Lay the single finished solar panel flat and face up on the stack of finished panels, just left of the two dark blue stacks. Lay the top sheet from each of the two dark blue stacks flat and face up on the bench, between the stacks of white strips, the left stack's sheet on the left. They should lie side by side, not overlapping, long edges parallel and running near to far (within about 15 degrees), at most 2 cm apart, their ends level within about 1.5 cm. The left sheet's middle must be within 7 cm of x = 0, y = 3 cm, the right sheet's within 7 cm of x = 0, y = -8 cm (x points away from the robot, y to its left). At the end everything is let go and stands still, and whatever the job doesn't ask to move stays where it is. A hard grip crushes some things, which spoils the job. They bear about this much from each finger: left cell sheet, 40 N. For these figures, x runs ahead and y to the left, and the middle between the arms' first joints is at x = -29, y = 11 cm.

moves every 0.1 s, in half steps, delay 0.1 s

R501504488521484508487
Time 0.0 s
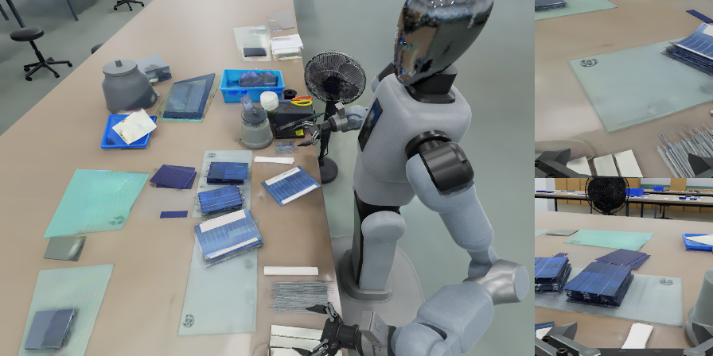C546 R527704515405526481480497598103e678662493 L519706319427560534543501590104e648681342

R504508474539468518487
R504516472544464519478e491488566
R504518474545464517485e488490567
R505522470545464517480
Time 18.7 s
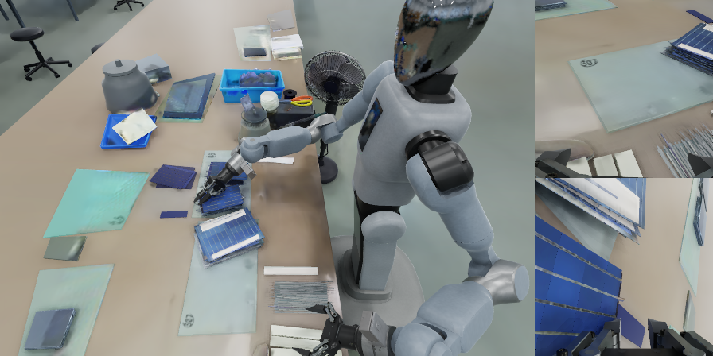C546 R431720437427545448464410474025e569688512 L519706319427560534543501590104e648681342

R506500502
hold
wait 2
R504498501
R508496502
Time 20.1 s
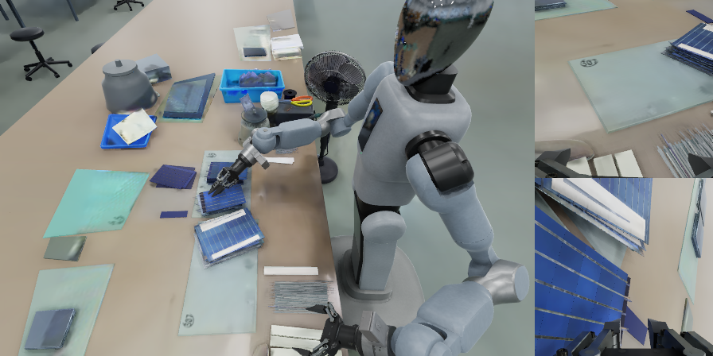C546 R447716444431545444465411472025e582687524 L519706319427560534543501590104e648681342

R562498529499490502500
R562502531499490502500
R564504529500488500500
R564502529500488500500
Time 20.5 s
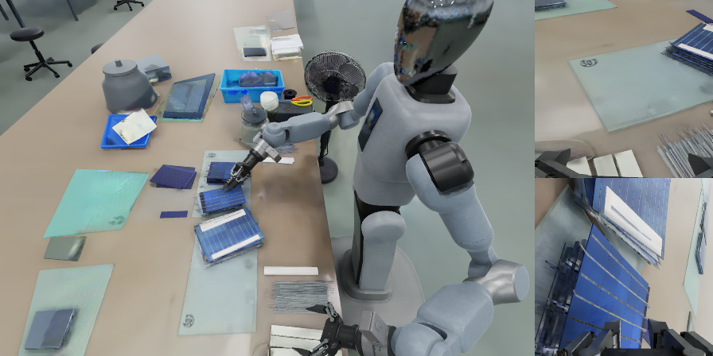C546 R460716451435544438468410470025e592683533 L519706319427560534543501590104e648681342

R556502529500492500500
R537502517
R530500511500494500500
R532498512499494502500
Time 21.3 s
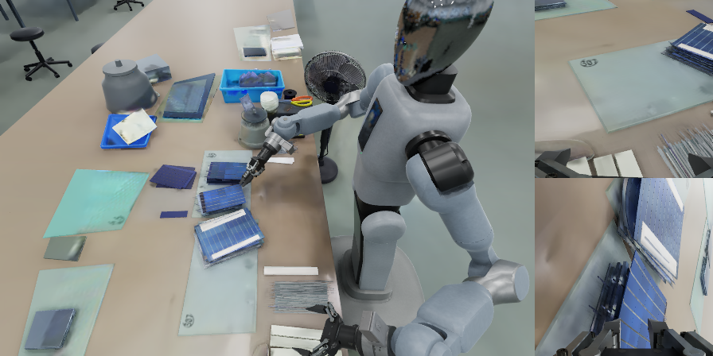C546 R474717458440545433470411467025e603676542 L519706319427560534543501590104e648681342

R513500506
R513500504500498500500
R513500506
R511498505499496502500
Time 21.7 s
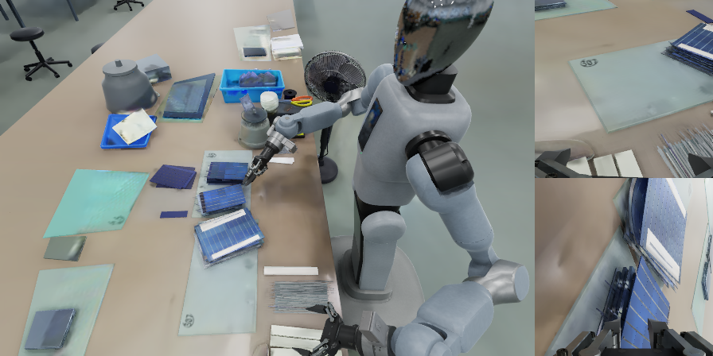C546 R476717459441545433470411467025e605674544 L519706319427560534543501590104e648681342

R508500500
hold
Re498492506
Re498492506
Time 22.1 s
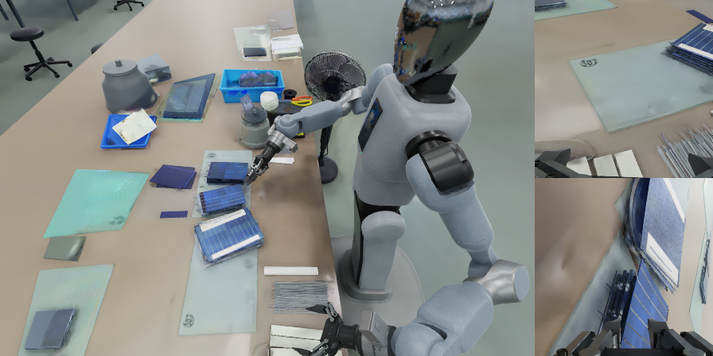C546 R478717459442544432471410467025e605673544 L519706319427560534543501590104e648681342

hold
hold
hold
R493514490
R487530480500498500500
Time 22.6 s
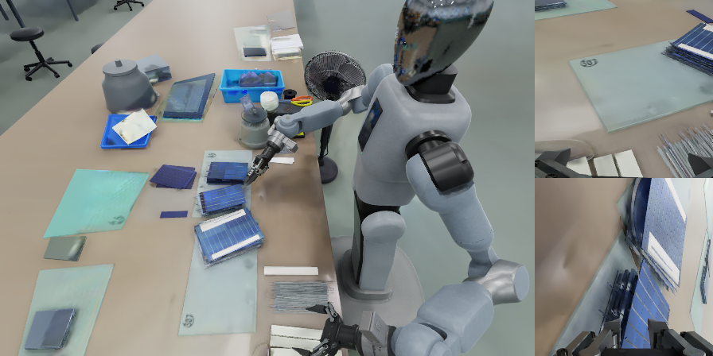C546 R477718459442544432471410466025e604674544 L519706319427560534543501590104e648681342

R483528474
R478516477
R478506475
R480502475e469506491
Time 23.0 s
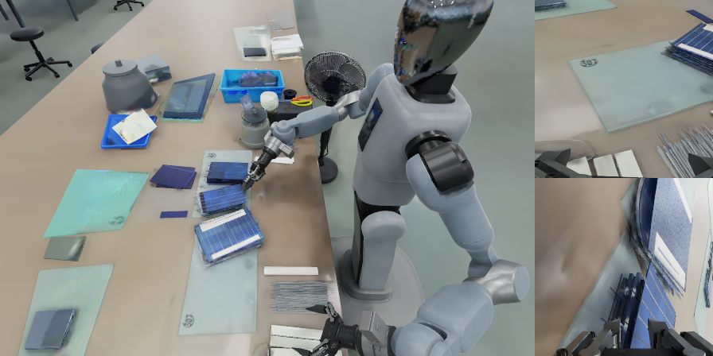C546 R473722453442544431472410466025e600677541 L519706319427560534543501590104e648681342

R487502486501498498476e479498500
R495500496500498500476
R498502501500500500486
R503508503502500499495
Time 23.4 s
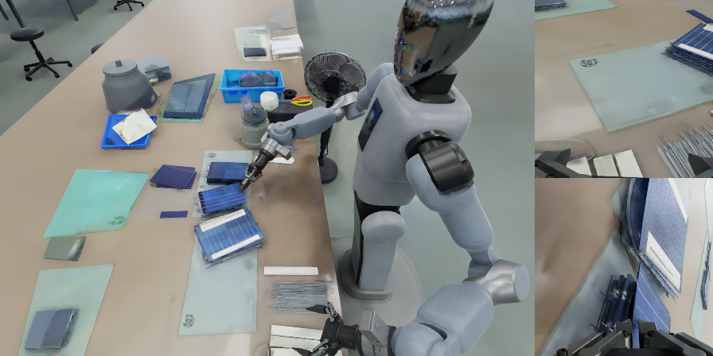C546 R471721451443543430472410467006e597678540 L519706319427560534543501590104e648681342

R503508503502500499495
R504508501501500498495
R504482501494500505495
R502454501486500511495
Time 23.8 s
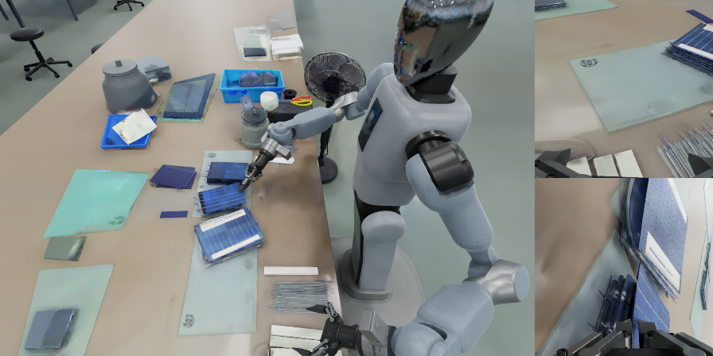C546 R471720451442542430473409468005e598678540 L519706319427560534543501590104e648681342

R499436502483500516496
R498428499480500517500
R501456498489500509500
R500482500
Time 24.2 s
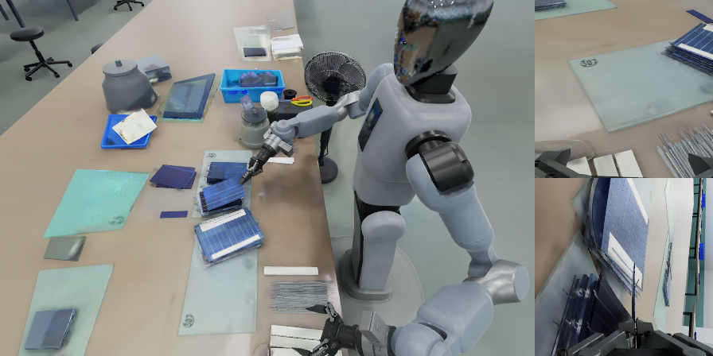C546 R471710452439530426481404478001e601677541 L519706319427560534543501590104e648681342

R499488498
R498490499
R498490499
R498490499
R499490498
R501494498
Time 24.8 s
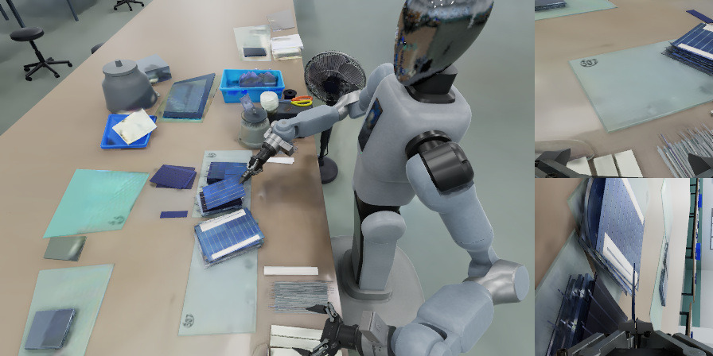C546 R471709451439529426481404478001e602677541 L519706319427560534543501590104e648681342

hold
hold
hold
R528500504499504502500
R558500507499508502500
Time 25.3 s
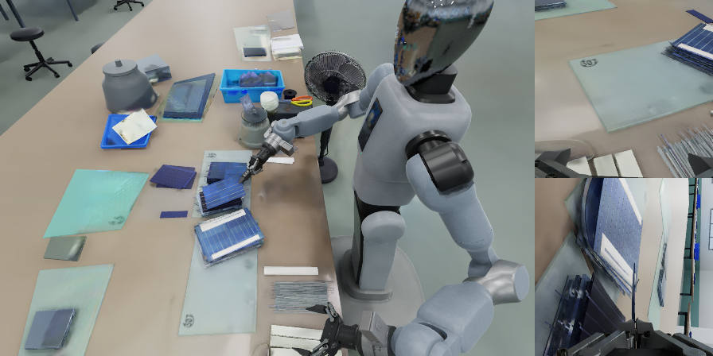C546 R473708452437528427482404479002e604676542 L519706319427560534543501590104e648681342

R579504502501508498500
R553498497
R551498498499504502500
R561500505499508502500
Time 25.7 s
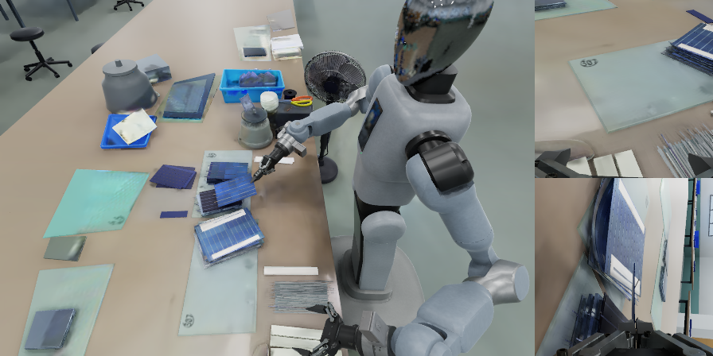C546 R484708454433527431481404480002e616671546 L519706319427560534543501590104e648681342

R579506500499506498500
R551500498
R550502500500504500500
R561504505501508502500
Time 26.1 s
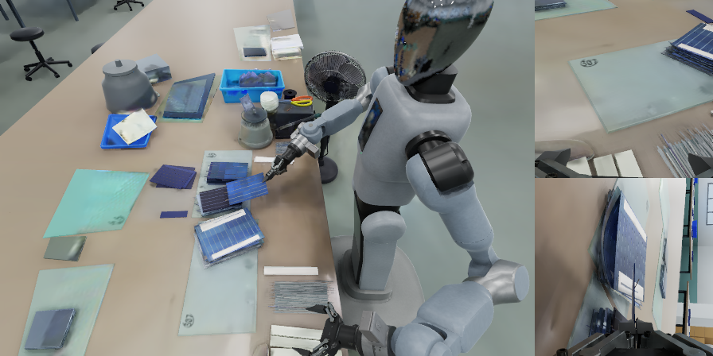C546 R496708455430527434480404482002e626665548 L519706319427560534543501590104e648681342

R579510500501508498500e566462503
R550504500e544476498
R550506500498504499500
R561508505499508502500
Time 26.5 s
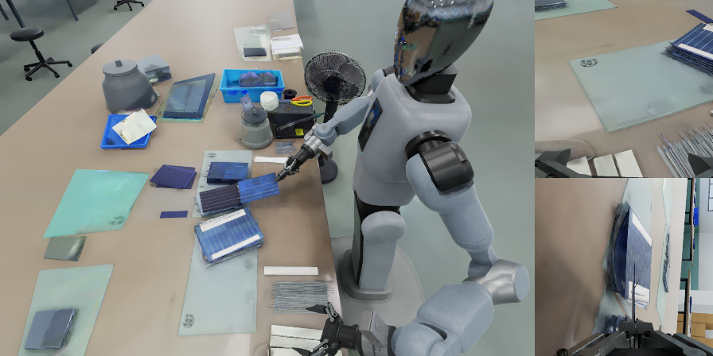C546 R507709456427527437480404483002e636658549 L519706319427560534543501590104e648681342

R579518502501508498500
R550508500
R548512501501504498500
R557516506500508500500
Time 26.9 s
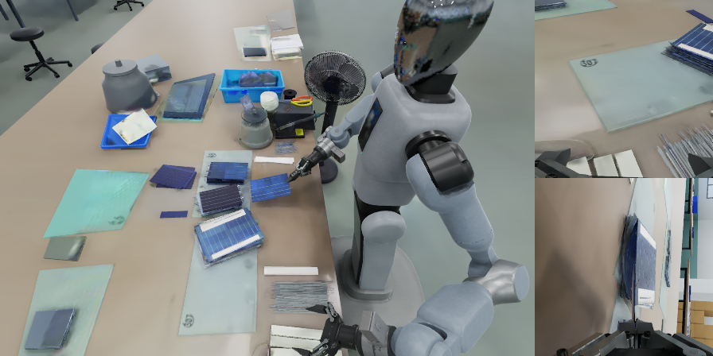C546 R519712457424527441479404483002e644651549 L519706319427560534543501590104e648681342

R574524503499508498500
R548516501
R546524499501504498500
R553530503500506500500
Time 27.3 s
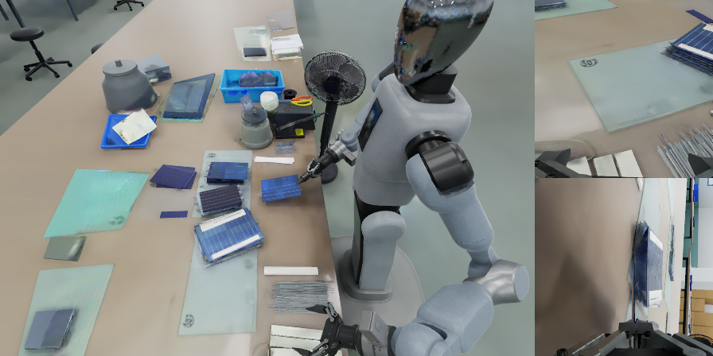C546 R530715458421526445479404484002e650646547 L519706319427560534543501590104e648681342

R554538501499506498500
R541544504
R537550502
R523546500508500486514
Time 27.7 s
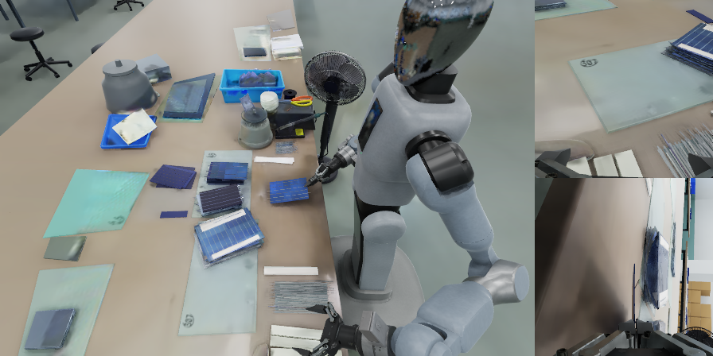C546 R539722458420526446479403486002e653645545 L519706319427560534543501590104e648681342

R508536500519500472510
R497514495519500472515e493490510
R496506493516500475510e492500506
R508500502508500488507
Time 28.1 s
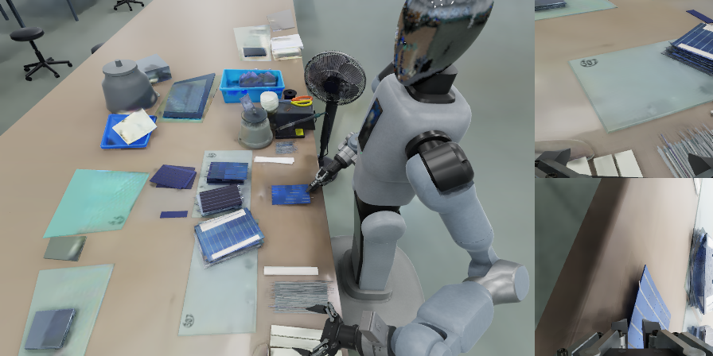C546 R540729458427549452459413474018e653643547 L519706319427560534543501590104e648681342

R523498513
R533492524500504500500
R530480532497506503500
R522456538493512510500
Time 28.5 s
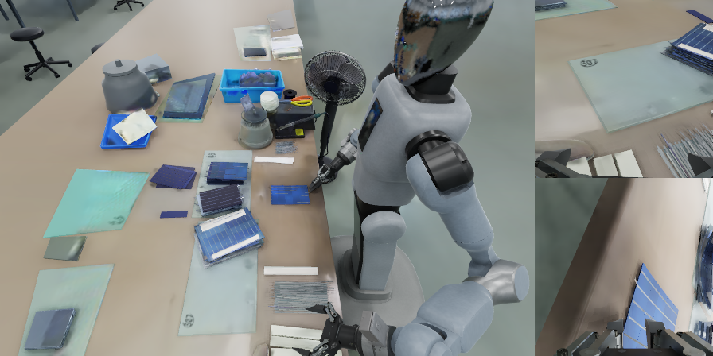C546 R545726463426548453459412475020e654636548 L519706319427560534543501590104e648681342

R515442548492518514500
R510466528494512507500
R508494509
hold
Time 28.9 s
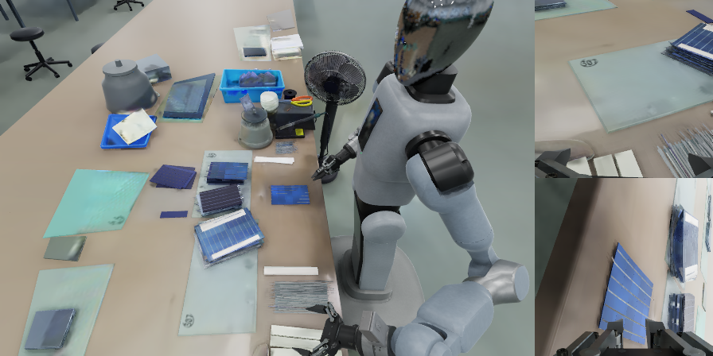C546 R547719469419541458463409481020e657628548 L519706319427560534543501590104e648681342

hold
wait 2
R471498508500506500500
R442498519500512500500
R427494520501514502500
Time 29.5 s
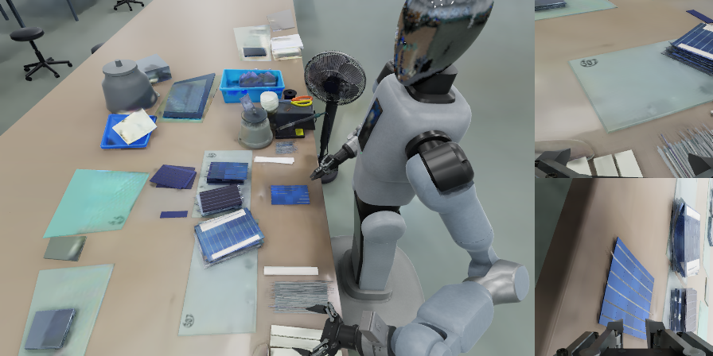C546 R541719471418542461462409483020e657631547 L519706319427560534543501590104e648681342

R453496511500508500500
R453496511500508500500
R441498518500512500500
R429494521499514502500
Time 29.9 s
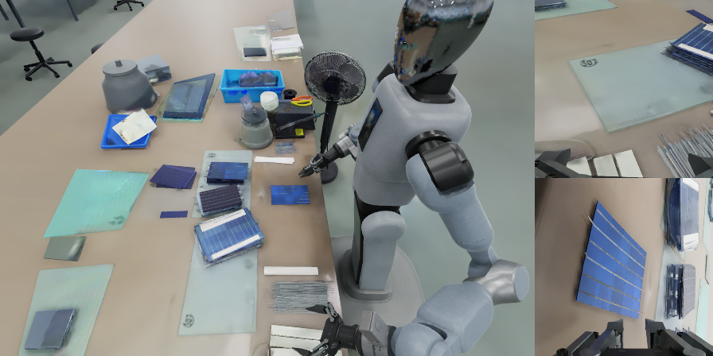C546 R530719475415542468460409486020e656639546 L519706319427560534543501590104e648681342

R455498512500510500500
R454498514500510500500
R441500516501512498500
R427496522500514500500
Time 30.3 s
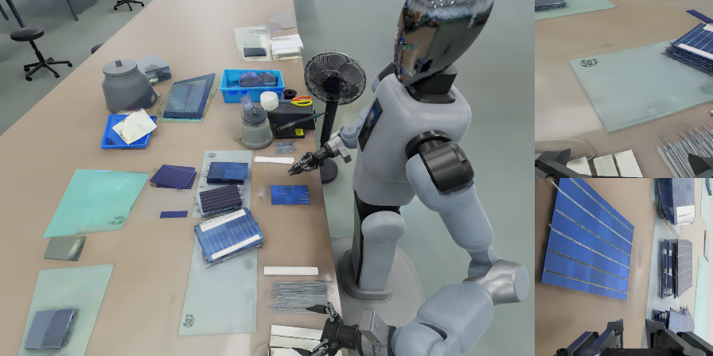C546 R519718478413543476458410489020e654649543 L519706319427560534543501590104e648681342

R454498514500508500500
R454500514500510500500
R442504519501512498500e476560474
R429496521500514500500
